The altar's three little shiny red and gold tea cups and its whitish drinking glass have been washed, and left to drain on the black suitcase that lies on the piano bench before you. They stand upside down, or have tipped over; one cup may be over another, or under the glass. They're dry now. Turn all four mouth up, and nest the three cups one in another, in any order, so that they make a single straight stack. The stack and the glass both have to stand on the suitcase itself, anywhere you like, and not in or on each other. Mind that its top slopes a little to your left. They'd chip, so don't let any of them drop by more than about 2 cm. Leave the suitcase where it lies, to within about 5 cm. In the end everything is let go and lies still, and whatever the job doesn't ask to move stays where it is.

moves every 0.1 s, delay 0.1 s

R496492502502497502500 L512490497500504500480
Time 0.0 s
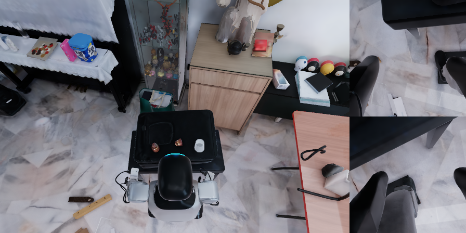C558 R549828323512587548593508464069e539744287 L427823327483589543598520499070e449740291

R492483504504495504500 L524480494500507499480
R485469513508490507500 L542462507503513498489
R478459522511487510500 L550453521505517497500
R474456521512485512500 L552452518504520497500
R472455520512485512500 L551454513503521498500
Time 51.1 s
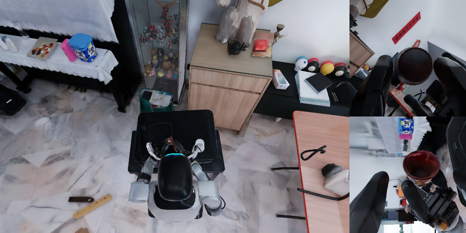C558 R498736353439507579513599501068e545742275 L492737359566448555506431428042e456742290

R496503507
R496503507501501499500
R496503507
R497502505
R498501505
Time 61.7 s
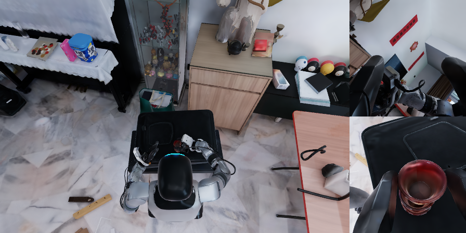C558 R501765365418548532535498594048e558728311 L477728349565448555505431428060e446739277

R498508496
R498506496
R499505496
R498504496
R498504496
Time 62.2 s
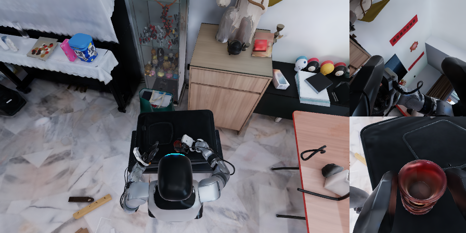C558 R501766365418548532535498594048e557729311 L477728349565448555505431428060e446739277

R498503496
R498503496
R498502496
R499501498
R499501498
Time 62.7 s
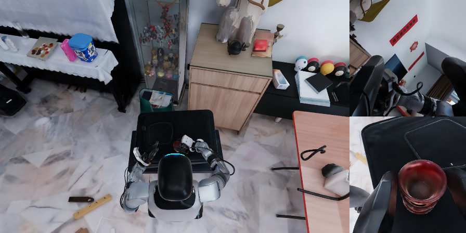C558 R501767364418548531534498594048e557729311 L477728349565448555505431428060e446739277

hold
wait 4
R500500500500500500521
R500500500500500500521
R500500500500500500515
hold
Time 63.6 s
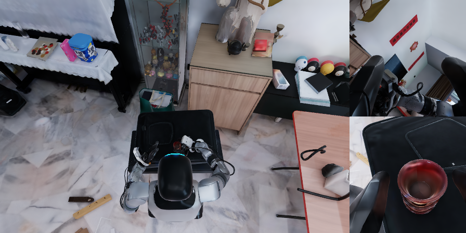C558 R501767364418548531534498594068e557729311 L477728349565448555505431428060e446739277

hold
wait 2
R505492499
R510485497
R515476495500501499500
R517470495499503500500
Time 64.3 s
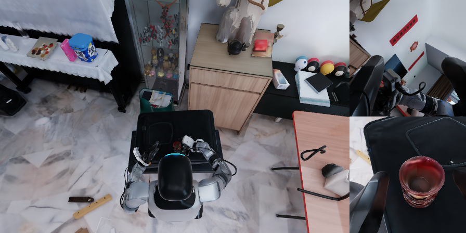C558 R504764362419550530533497594068e560727309 L477728349565448555505431428060e446739277

R517476496499506500500
R515484499498508499500
R515490501498510498500
R516492502498510498500
R517494501498510498500
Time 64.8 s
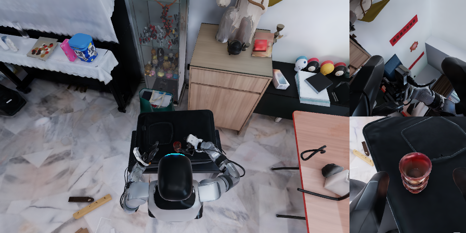C558 R511758360424554536542499591068e568723305 L477728349565448555505431428060e446739277

R518494501498511498500
R518494501498511497500
R518494501498511497500
R514495502499508498500
R514496501499509498500
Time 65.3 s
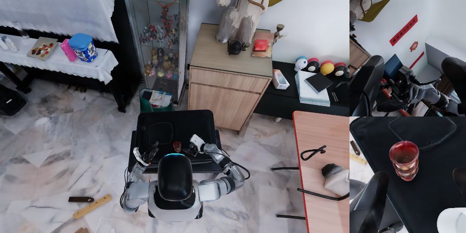C558 R518757360432559544554500584068e571720302 L477728349565448555505431428060e446739277

R517497502499510497500
R520497501498511497500
R520497501498511497500
R515497501499508498500
R515498502499508497500
